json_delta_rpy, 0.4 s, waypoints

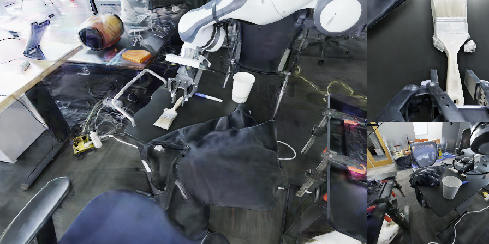R 748 6 19, 0 61 -79, 100 3 2, 42. Camera 425 591 547, 33 -64 -69, -90 -44 -2

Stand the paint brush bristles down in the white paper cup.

{"arm": {"position": {"x": 3.5, "y": 0.1, "z": 0.7}, "rotation": {"roll": 0.1, "pitch": -0.7, "yaw": 0.7}}}
